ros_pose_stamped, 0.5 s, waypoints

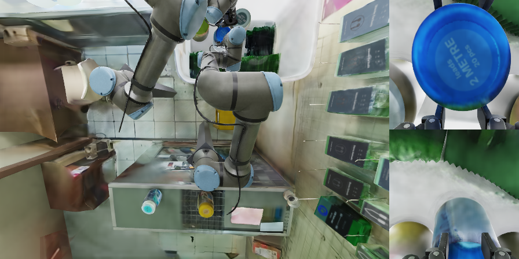R 579 102 169, 7 17 -98, -82 57 3, 41. L 646 201 160, -13 -3 -99, -82 56 9, 40. Camera 242 -41 1257, -18 -10 -98, 70 -71 -6
right_pose: {position: {x: 0.5794, y: 0.1019, z: 0.1688}, orientation: {x: -0.462, y: 0.882, z: 0.057, w: 0.072}}
right_gripper: {position: 0.0407}
left_pose: {position: {x: 0.6460, y: 0.2010, z: 0.1601}, orientation: {x: 0.470, y: -0.880, z: -0.016, w: 0.064}}
left_gripper: {position: 0.0402}

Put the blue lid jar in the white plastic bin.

right_pose: {position: {x: 0.5803, y: 0.1056, z: 0.1664}, orientation: {x: -0.463, y: 0.881, z: 0.060, w: 0.077}}
right_gripper: {position: 0.0397}
left_pose: {position: {x: 0.6459, y: 0.1976, z: 0.1546}, orientation: {x: 0.468, y: -0.881, z: -0.014, w: 0.066}}
left_gripper: {position: 0.0400}
